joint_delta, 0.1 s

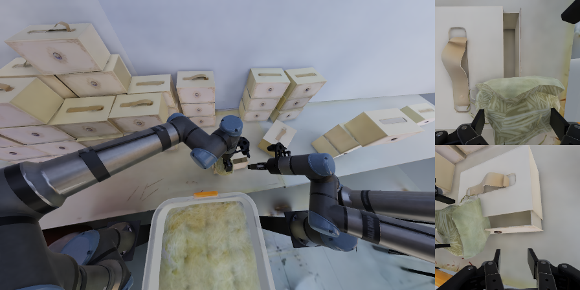R joints -27 -66 -150 -20 89 57, 299 -207 168, 28 48 -83, 15 -88 -46, 42. L joints -135 -110 -91 -69 90 34, 337 -56 169, 0 -1 -100, -98 -17 0, 87. Camera 89 17 785, 49 -6 -87, -5 -100 4

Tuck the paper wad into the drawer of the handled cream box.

R500500500500500500501 L500494490516500499499
